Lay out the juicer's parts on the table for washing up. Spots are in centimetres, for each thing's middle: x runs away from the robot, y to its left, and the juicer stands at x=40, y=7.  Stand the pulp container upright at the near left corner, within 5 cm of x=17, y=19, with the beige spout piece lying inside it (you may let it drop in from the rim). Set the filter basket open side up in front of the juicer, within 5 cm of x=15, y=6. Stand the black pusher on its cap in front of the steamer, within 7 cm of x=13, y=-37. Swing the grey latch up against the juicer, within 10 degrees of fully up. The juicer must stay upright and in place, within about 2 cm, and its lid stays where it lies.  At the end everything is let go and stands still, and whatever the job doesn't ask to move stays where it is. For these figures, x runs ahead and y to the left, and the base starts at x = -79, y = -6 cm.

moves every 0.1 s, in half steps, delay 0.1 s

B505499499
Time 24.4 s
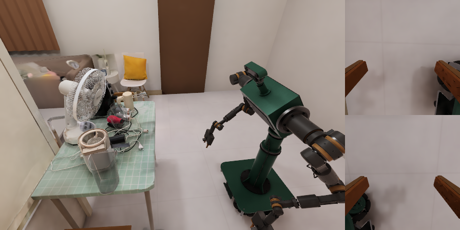C535 R587818568478598497491501600072e671713585 L631819363479598497488501599072e712706367 E500530

L494500497 B510497499
R504502502 L494500497 B514496499
L496500500 B517495498
L498500500 B519495498
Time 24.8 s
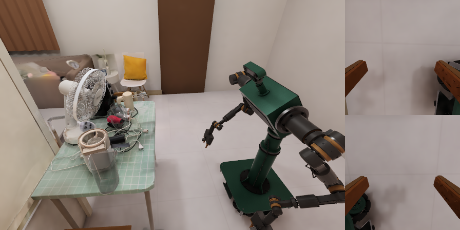C535 R585818569478598497491501600072e669713585 L629819363479598497488501599072e710706367 E500530

B519495498
B519495498
B519495498
B519494499
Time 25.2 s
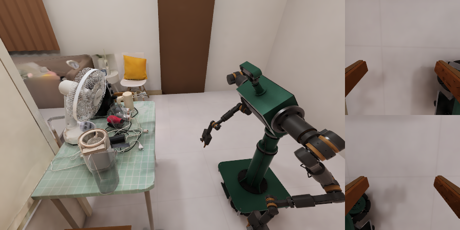C535 R581818569478598497492501600072e665713586 L624819364479598497489501599072e705706367 E500530

B519494499
B519494498
B519494498
B519495498
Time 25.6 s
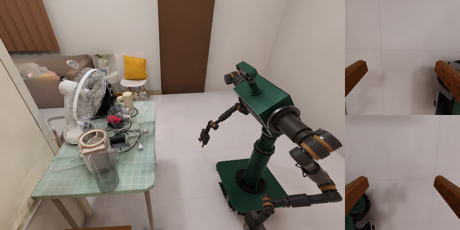C535 R576818571478598497492501600072e659713587 L618819365479598497489501599072e699706368 E500530

B518495499
B518495499
B518495499
B519494498
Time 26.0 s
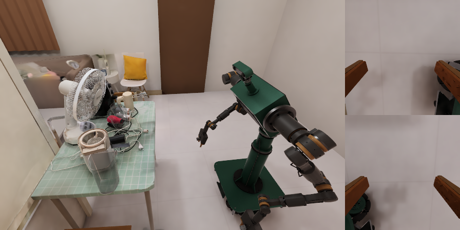C535 R572818571478598497492501600072e655713587 L614819365479598497489501599072e695706368 E500530

B519494498
B519494498
B519495498
B519495498
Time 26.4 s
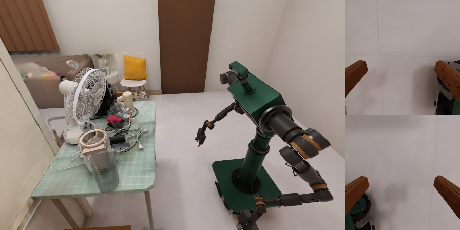C535 R567818572478598497492501600072e651713588 L609819366479598497489501599072e689706369 E500530

B519495499
B519495499
B519494499
B519494498
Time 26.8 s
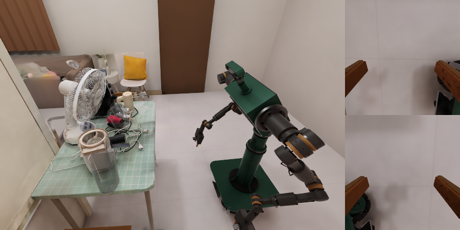C535 R562818573478598497493501600072e646713589 L603819367479598497490501599072e684706370 E500530

B519494498
B519494498
B519495498
B519495499
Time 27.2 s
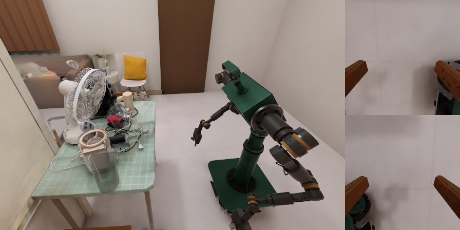C535 R557818574478598498493501600072e641713590 L597819368479598497490501599072e678706370 E500530

B519495499
B519495499
B518494498
B518494498
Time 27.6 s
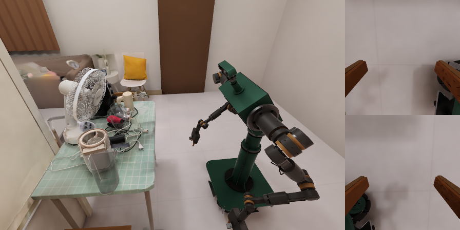C535 R553818575478598498493501600072e637713590 L593819368479598497490501600072e674706371 E500530

B518494498
B519495498
B519495498
B519495498
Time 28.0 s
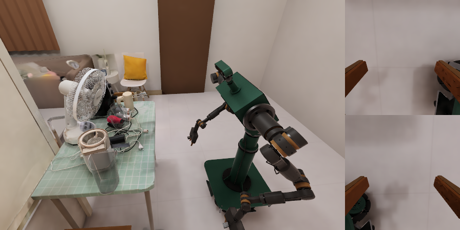C535 R548818576478598498494501600072e632713591 L588819369479598497491501600072e669706372 E500530

B519495499
B519494499
B519494498
B519494498
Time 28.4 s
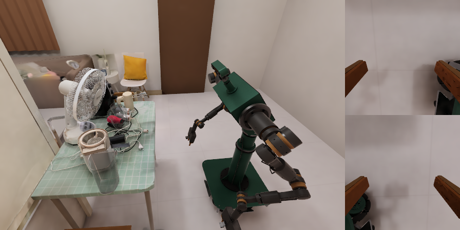C535 R544818577478598498494501600072e628713592 L583819370479598497491501600072e663706372 E500530

B519495498
B519495499
B519495499
B519495499
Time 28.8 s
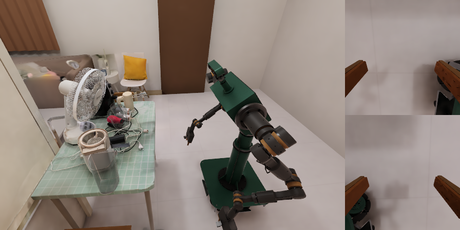C535 R538818578478598498494501600072e623713593 L577819371479598498491501600072e657706373 E500530

B519494498
B519494498
B519494498
B519494498
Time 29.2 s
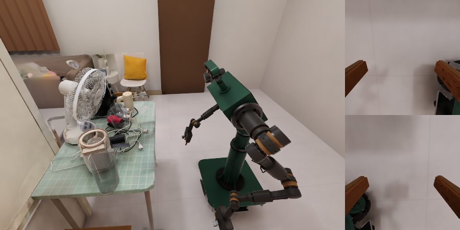C535 R534818579478598498494501600072e618713593 L571819372479598498491501600072e652706374 E500530

B518495499
B518495499
B518495498
B519495498
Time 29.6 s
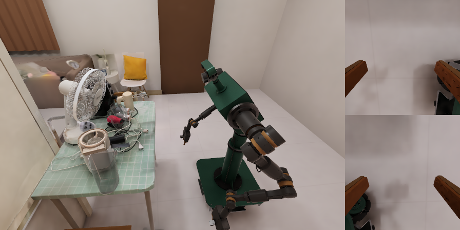C535 R530818580478598498495501600072e614713594 L567819373479598498492501600072e648706374 E500530

B519494498
B519494498
B519494499
B519495499
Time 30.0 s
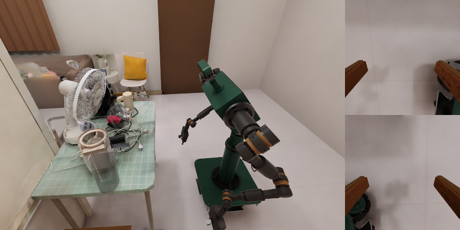C535 R525818581478598498495501600072e609713595 L561819374479598498492501600072e642706375 E500530

B519495499
B519495498
B519495498
B519494498
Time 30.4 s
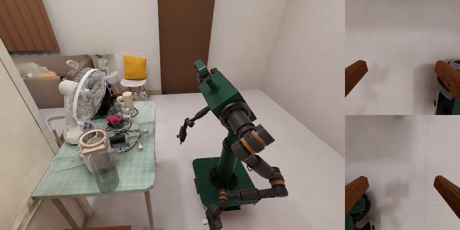C535 R521818582478598498495501600072e605713596 L557819375479598498492501600072e637706376 E500530

B519494498
B519494498
B519495498
B519495499
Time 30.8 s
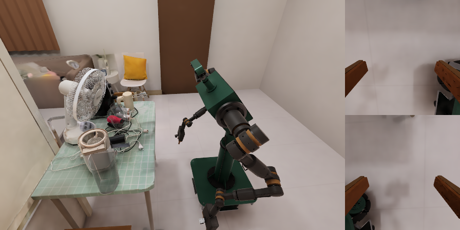C535 R515818584478598498496501600072e600713597 L551819376479598498493501600072e631706377 E500530

B519495499
B519495499
B519494498
B518494498
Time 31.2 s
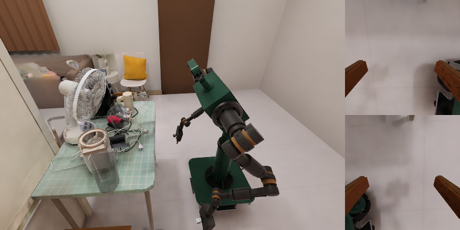C535 R511818584478598498496501600072e596713597 L546819377479598498493501600072e627706377 E500530

B518494498
B518495498
B519495499
B519495499
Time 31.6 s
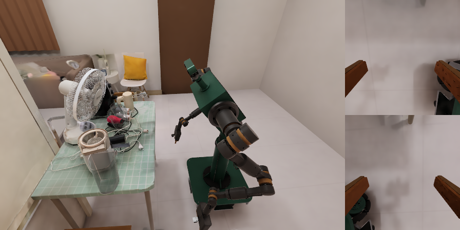C535 R507818586478598498496501600072e591713598 L541819378479598498493501600072e622706378 E500530

B519495498
B519494498
B514496499
B509497499
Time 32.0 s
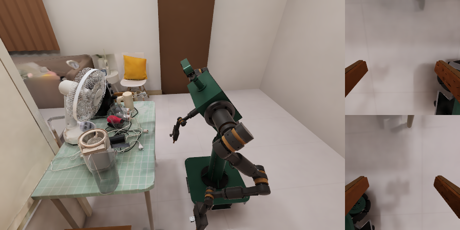C535 R502818587478598498496501600072e587713599 L536819379479598498493501600072e617706379 E500530

B505498500
hold
hold
hold
